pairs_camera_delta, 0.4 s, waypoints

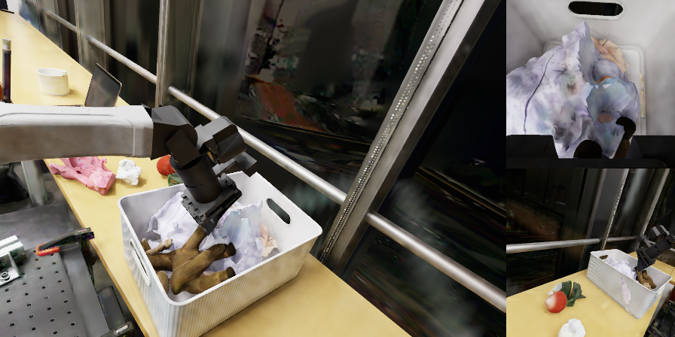R -102 124 567, 19 61 77, 65 51 -56, 21. Camera 560, 22 -84 -49

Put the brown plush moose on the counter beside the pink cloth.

position x=+23 y=-71 z=-37 rotation rx=+6.5 ry=+6.0 rz=-6.3 grip=-21
